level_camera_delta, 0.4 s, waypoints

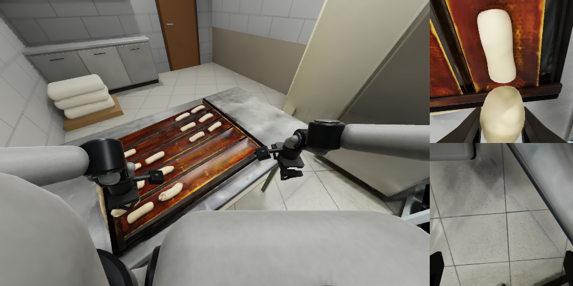R 250 446 297, 2 100 3, 1 -3 100, 89. L -271 444 164, -18 97 -14, 48 -4 -88, 29. Base. Camera 568, 0 72 69, 100 0 0

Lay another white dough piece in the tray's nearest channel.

R500500500500500500500 L633498585503492500498 B500500501
